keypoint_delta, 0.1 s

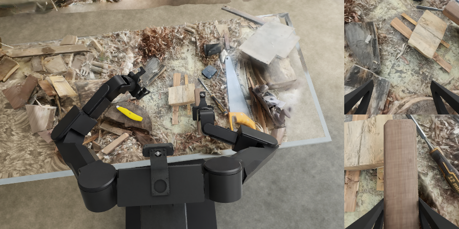R 131 1202 388, -4 89 45, 100 1 6, 47. L -159 1126 492, 54 80 28, 59 -12 -80, 85. Camera 1292, -1 96 29, 100 1 0

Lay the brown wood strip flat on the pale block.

R480499521543498505455497500 L500500500497501504503500497
